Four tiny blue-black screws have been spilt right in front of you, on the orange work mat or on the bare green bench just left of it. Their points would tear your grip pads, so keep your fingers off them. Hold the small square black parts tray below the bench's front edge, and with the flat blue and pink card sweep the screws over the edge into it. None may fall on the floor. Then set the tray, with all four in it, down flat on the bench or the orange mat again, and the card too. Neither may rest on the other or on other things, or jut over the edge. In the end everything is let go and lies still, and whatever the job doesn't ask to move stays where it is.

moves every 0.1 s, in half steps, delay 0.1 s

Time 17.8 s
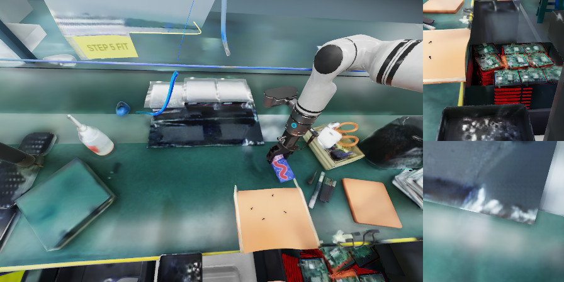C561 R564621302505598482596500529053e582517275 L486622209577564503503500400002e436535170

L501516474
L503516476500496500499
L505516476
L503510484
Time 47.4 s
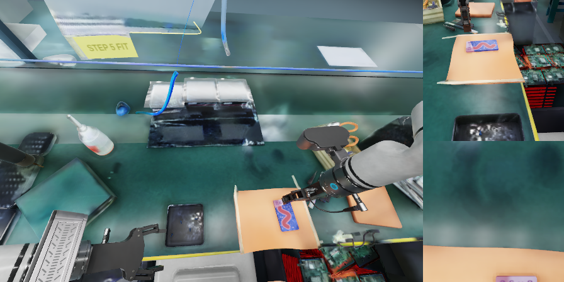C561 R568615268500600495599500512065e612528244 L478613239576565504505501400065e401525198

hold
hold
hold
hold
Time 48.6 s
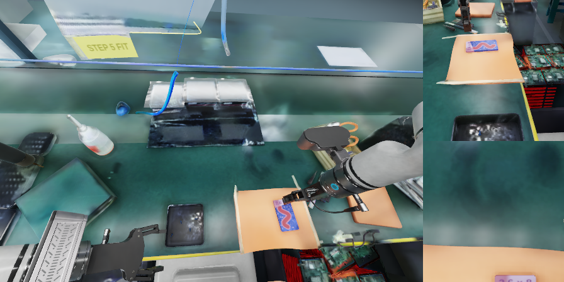C561 R568615268500600495599500512065e612528244 L478613239576564504505500400065e401525198

done
